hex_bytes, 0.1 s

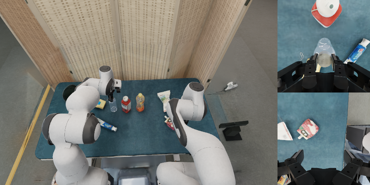R 267 935 449, -1 100 -1, 3 -1 -100, 85. L -208 1048 667, -2 100 -1, 7 -1 -100, 29. Camera 1236, 0 82 57, 100 0 0

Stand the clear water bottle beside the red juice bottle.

800800800800800800000800800800800800800FFE
